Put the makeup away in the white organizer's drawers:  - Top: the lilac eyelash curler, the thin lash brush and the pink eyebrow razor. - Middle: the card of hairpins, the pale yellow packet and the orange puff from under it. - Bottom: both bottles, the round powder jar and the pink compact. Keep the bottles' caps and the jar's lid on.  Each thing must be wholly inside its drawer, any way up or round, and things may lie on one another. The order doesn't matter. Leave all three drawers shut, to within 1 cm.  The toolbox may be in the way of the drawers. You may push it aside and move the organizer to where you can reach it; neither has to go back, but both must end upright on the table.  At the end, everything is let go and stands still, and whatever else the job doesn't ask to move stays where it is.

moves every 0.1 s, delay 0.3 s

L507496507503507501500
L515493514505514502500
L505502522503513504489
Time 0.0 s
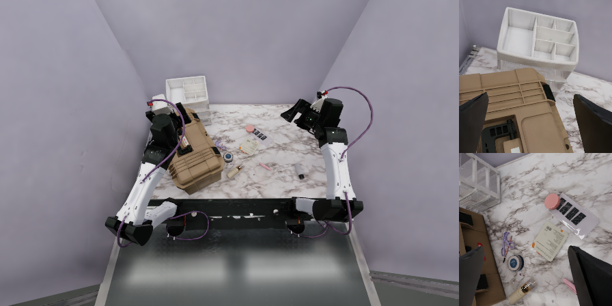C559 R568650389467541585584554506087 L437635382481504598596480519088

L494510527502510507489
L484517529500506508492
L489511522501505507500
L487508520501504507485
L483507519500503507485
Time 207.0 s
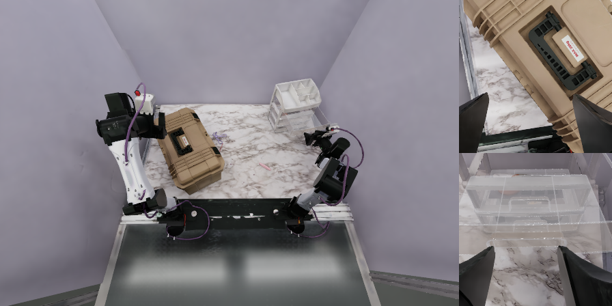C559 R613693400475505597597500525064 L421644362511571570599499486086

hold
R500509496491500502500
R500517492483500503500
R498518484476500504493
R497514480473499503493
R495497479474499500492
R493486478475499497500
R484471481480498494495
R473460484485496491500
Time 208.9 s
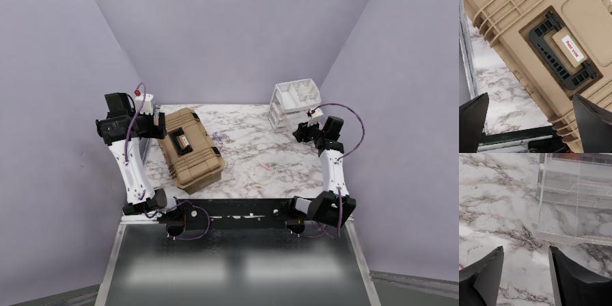C559 R584676389467546582592496539046 L421644362511571570599499486086

R464500522502498497494
R475499521
R476503521501500499500
R473505521501500499500
R466509522501498499500
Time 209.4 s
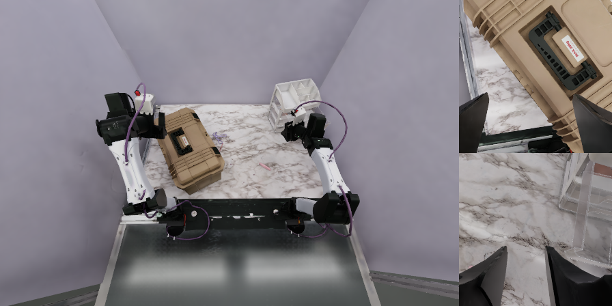C559 R568679391461550578588494548038 L421644362511571570599499486086

R468508520501498499500
R470508520501498499492
R469509520500498499492
R464512521500497499495
R467508519
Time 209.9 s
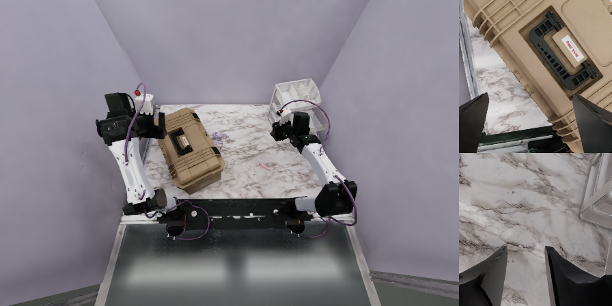C559 R556685394458553574585494552036 L421644362511571570599499486086

R467505520501498499500
R466503522502498499500
R461506524501497499500
R467506520
R467508517500498499493
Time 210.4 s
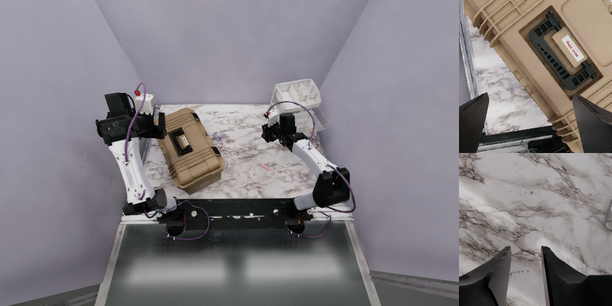C559 R545693397456559568582495558030 L421644362511571570599499486086

R466507517500498499493
R459508519499497499495
R465507517
R464510513499497498500
R464511512498497498500
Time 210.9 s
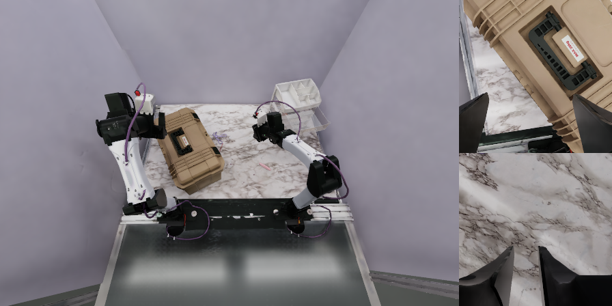C559 R532700400453563562577496563024 L421644362511571570599499486086

R458512513498496498500
R467511510498497498500
R466515505496496497500
R466516504495496496500
R458516506495496496500
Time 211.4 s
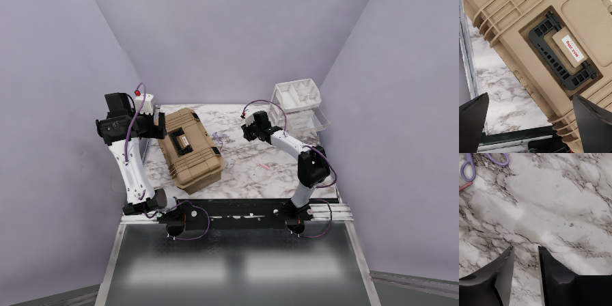C559 R518707402450567555572496569024 L421644362511571570599499486086

R467514504495497496500
R465516501495496496500
R465514504496497497500
R458514508497496498500
R466513507498497498500
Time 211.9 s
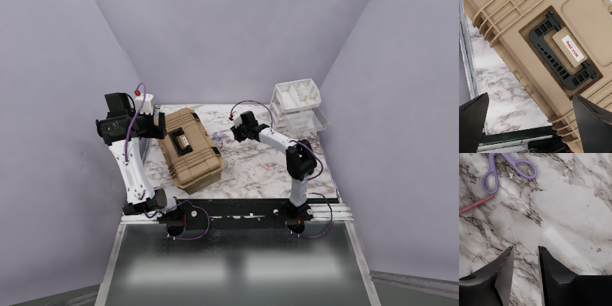C559 R507712402449571548567498574024 L421644362511571570599499486086

R467516505498497498500
R470515506
R470513510500499499500
R473513510500499499500
R477513507
